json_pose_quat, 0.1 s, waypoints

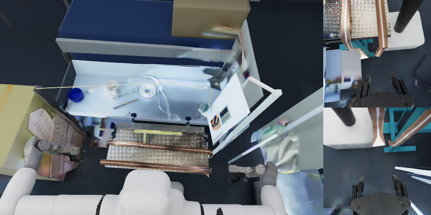R 241 -488 -95, -1 49 -87, 100 1 0, 68. L 261 466 64, 3 -54 -84, -100 0 -4, 50. Camera 36 -34 1229, 46 3 -89, 7 -100 1
{"right": {"position": [0.241, -0.488, -0.095], "rotation": [0.181, -0.682, -0.686, -0.178], "gripper": 0.068}, "left": {"position": [0.261, 0.466, 0.064], "rotation": [0.186, 0.673, -0.684, 0.213], "gripper": 0.050}}

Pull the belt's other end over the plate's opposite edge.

{"right": {"position": [0.244, -0.488, -0.095], "rotation": [0.177, -0.682, -0.688, -0.175], "gripper": 0.069}, "left": {"position": [0.260, 0.466, 0.064], "rotation": [0.187, 0.673, -0.683, 0.213], "gripper": 0.051}}
